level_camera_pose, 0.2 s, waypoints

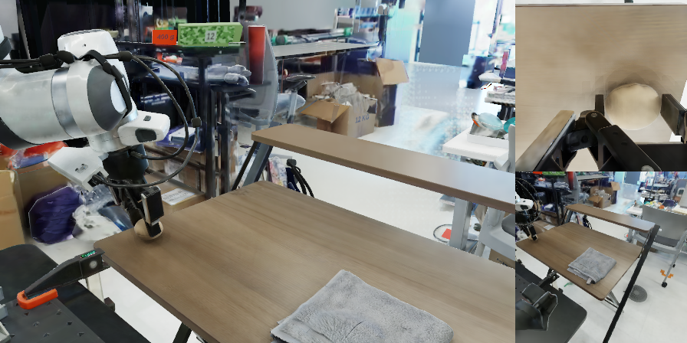R -205 373 728, 15 98 13, -70 1 71, 58. Camera 400, 0 35 94, 100 0 0
R449593432515598513430501571058

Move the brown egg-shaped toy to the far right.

R449595433514598515430500571017
